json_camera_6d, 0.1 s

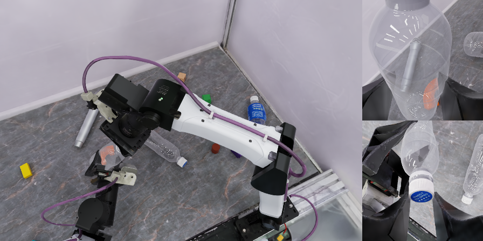R -142 68 648, -54 34 77, 44 -65 61, 29. L -216 106 737, 3 -89 46, 81 29 51, 55. Camera 848, 0 -51 -86
{"right": {"position": [-0.142, 0.068, 0.648], "rotation": [-0.711, -0.673, -0.204, 0.445, -0.655, 0.611], "gripper": 0.029}, "left": {"position": [-0.216, 0.106, 0.737], "rotation": [0.583, -0.356, -0.730, 0.812, 0.288, 0.508], "gripper": 0.055}}

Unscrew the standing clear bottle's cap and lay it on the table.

{"right": {"position": [-0.143, 0.067, 0.641], "rotation": [-0.832, -0.266, -0.487, 0.036, -0.902, 0.430], "gripper": 0.024}, "left": {"position": [-0.215, 0.106, 0.738], "rotation": [0.585, -0.352, -0.731, 0.810, 0.301, 0.504], "gripper": 0.049}}
